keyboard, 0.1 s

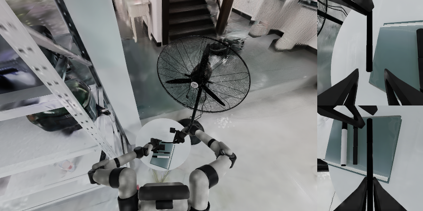R 95 1090 501, -59 76 -26, 7 37 92, 9. L -19 1094 497, 61 64 47, -4 61 -79, 39. Camera 1182, -2 77 64, 100 3 0

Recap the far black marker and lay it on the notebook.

R> d1 x9 L> a4 f2 q1 j1
